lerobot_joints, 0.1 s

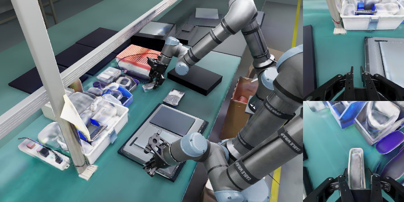R joints -76 -123 -108 -19 107 -39, 658 -237 23, 26 37 -89, 83 -56 1, 56. L joints -54 -71 -162 -6 70 30, 383 349 94, 59 0 -81, 0 -100 0, 22. Camera 108 835 936, 35 -67 -66, -89 -45 -1
{"right_j1.pos": -75.8, "right_j2.pos": -123.1, "right_j3.pos": -107.5, "right_j4.pos": -18.5, "right_j5.pos": 107.5, "right_j6.pos": -39.1, "right_grip.pos": 64, "left_j1.pos": -53.9, "left_j2.pos": -71.4, "left_j3.pos": -162.3, "left_j4.pos": -6.1, "left_j5.pos": 69.8, "left_j6.pos": 30.3, "left_grip.pos": 25}

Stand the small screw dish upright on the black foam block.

{"right_j1.pos": -75.9, "right_j2.pos": -123.4, "right_j3.pos": -107.3, "right_j4.pos": -18.6, "right_j5.pos": 107.8, "right_j6.pos": -39.0, "right_grip.pos": 19, "left_j1.pos": -53.9, "left_j2.pos": -71.4, "left_j3.pos": -162.3, "left_j4.pos": -6.1, "left_j5.pos": 69.8, "left_j6.pos": 30.3, "left_grip.pos": 26}
